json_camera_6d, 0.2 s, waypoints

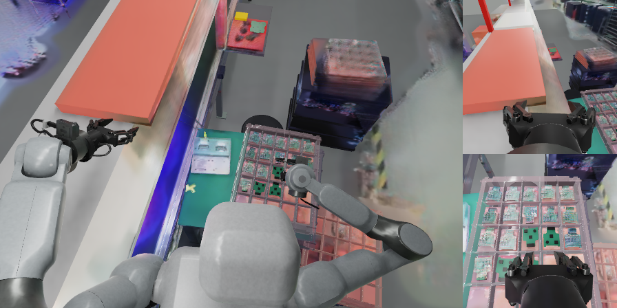R 248 101 1181, 8 7 99, 98 18 -9, 44. L -327 -91 841, 24 -39 89, 95 30 -12, 89. Camera 1244, 2 -49 -87
{"right": {"position": [0.248, 0.101, 1.181], "rotation": [0.189, -0.980, 0.055, 0.979, 0.184, -0.087], "gripper": 0.044}, "left": {"position": [-0.327, -0.091, 0.841], "rotation": [0.215, -0.870, -0.443, 0.947, 0.297, -0.125], "gripper": 0.089}}

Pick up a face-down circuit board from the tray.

{"right": {"position": [0.240, 0.098, 1.183], "rotation": [0.184, -0.981, 0.060, 0.980, 0.179, -0.085], "gripper": 0.043}, "left": {"position": [-0.327, -0.091, 0.841], "rotation": [0.215, -0.870, -0.443, 0.947, 0.297, -0.125], "gripper": 0.089}}
